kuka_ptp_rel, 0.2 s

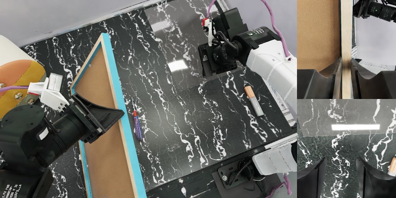R joints 0 96 75 -51 -1 4, 345 -304 107, 32 0 -95, -6 -100 -1, 50. L joints -29 75 72 -29 26 -56, 271 39 288, 46 -76 -46, -5 -54 84, 15. Camera 142 2 757, 27 -10 -96, -35 -94 0

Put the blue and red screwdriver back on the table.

R: PTP_REL {A1 4.16, A2 -0.89, A3 -1.09, A4 -0.13, A5 2.04, A6 5.40}
R: GRIP(49.2)
L: PTP_REL {A1 4.56, A2 -1.39, A3 -1.25, A4 1.39, A5 4.84, A6 -1.23}
L: GRIP(0.0)
